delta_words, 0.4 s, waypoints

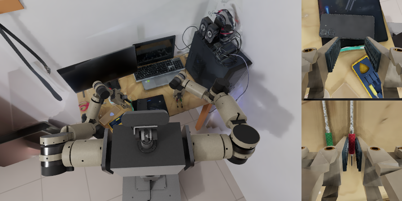R 191 1216 688, 0 100 0, -100 0 -4, 10. L -169 1114 588, 50 87 5, 9 0 -100, 37. Camera 1236, -1 87 49, 100 2 0

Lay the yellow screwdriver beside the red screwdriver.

R near 1 tipaway 0 open 10 L right 0 close 1
